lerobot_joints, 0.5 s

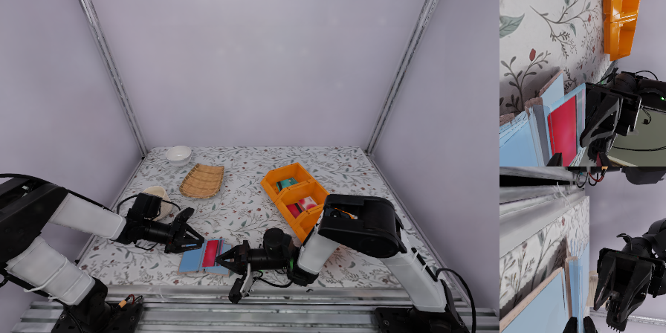R joints 68 133 51 71 -19 -92, 144 107 47, 4 98 -18, 2 18 98, 3. L joints -19 88 20 16 63 -42, 188 176 70, -3 -93 -37, 0 -37 93, 24. Camera -169 8 666, 77 2 -64, 2 -100 -1
{"right_j1.pos": 68.0, "right_j2.pos": 133.3, "right_j3.pos": 51.4, "right_j4.pos": 71.1, "right_j5.pos": -19.5, "right_j6.pos": -92.1, "right_grip.pos": 4, "left_j1.pos": -18.8, "left_j2.pos": 88.4, "left_j3.pos": 20.2, "left_j4.pos": 15.6, "left_j5.pos": 62.7, "left_j6.pos": -42.0, "left_grip.pos": 27}

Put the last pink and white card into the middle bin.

{"right_j1.pos": 67.5, "right_j2.pos": 133.9, "right_j3.pos": 49.7, "right_j4.pos": 79.4, "right_j5.pos": -20.1, "right_j6.pos": -91.0, "right_grip.pos": 0, "left_j1.pos": -19.3, "left_j2.pos": 88.7, "left_j3.pos": 18.9, "left_j4.pos": 16.9, "left_j5.pos": 62.9, "left_j6.pos": -42.5, "left_grip.pos": 27}
